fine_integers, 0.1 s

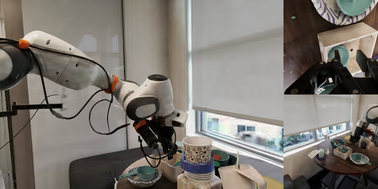R 600 99 113, 30 29 -91, 7 95 32, 36. Camera 162 -555 412, 44 89 -7, 89 -45 -2
59982,9920,11321,1688,28133,4468,3577

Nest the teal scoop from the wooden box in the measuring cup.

64342,11041,11159,-231,28275,2116,3637
